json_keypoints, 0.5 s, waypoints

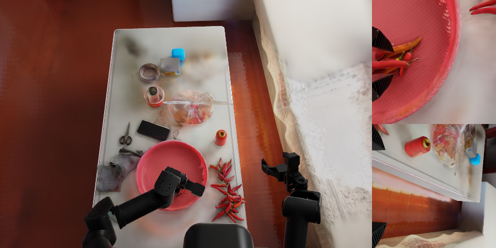R 480 -328 213, 79 23 -57, 27 -96 -1, 94. L 375 99 76, 1 -1 -100, -90 44 -1, 32. Camera 68 58 1440, 43 -1 -90, -3 -100 -1
{"right": {"points": [385.0, -355.4, 280.6, 465.0, -273.2, 213.4, 495.5, -383.5, 212.1]}, "left": {"points": [373.4, 99.5, 195.8, 351.2, 110.3, 75.5, 398.3, 87.2, 76.1]}}

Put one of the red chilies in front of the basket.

{"left": {"points": [372.2, 101.3, 153.5, 351.1, 111.6, 33.3, 394.9, 90.1, 33.7]}}
